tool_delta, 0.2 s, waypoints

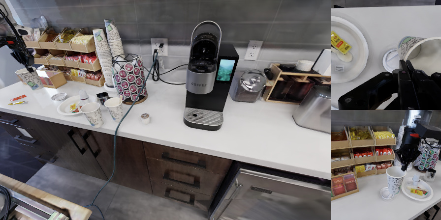R -743 254 714, -10 99 2, -95 -10 31, 4. Camera 495, -2 61 79, 100 3 0

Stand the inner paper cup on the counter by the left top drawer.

R486536518499498500496
